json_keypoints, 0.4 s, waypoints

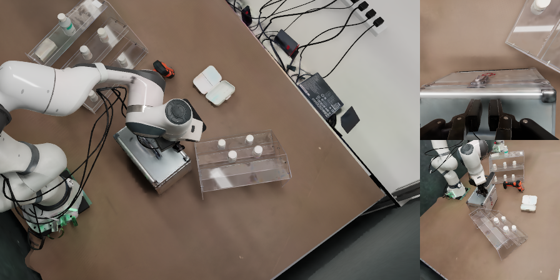R 423 -89 181, -8 19 -98, 1 -98 -19, 9. Camera 299 -515 1493, 18 25 -95, 82 -58 0
{"arm": {"points": [432.8, -111.7, 298.7, 422.6, -74.9, 184.1, 422.9, -103.0, 178.6]}}

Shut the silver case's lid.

{"arm": {"points": [461.0, -108.3, 377.9, 450.1, -45.0, 268.5, 450.7, -125.9, 252.7]}}
